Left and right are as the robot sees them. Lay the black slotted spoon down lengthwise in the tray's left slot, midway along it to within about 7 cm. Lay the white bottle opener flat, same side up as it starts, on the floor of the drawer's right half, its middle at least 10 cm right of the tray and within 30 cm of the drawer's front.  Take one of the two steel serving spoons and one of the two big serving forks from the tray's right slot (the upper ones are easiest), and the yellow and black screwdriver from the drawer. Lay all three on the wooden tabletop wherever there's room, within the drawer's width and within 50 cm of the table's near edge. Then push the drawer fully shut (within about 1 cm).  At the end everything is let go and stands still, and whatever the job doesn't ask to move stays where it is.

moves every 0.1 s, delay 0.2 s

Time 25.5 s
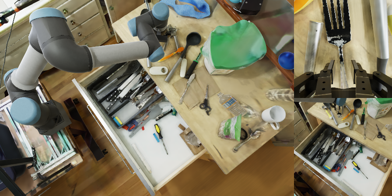C578 R515794398501600505401501511026

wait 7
R500493499500501501500
R500485498
R500476490500509500500
R501471481500516499500
R502476467499529499509
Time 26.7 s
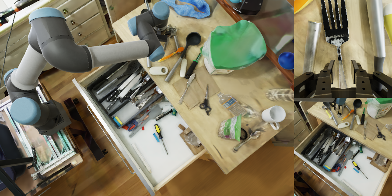C578 R514792397500600505401499512026

R502483458499536500509
R501491452499542500514
R501493451499542500506
R501495450499542500512
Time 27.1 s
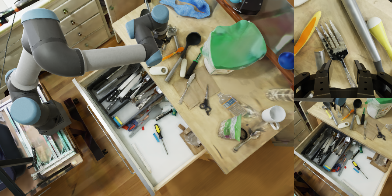C578 R514786386501600504411499546034

R502495450499542501507
R501495450499542501512
R501496450499542501506
R501498455499537500510
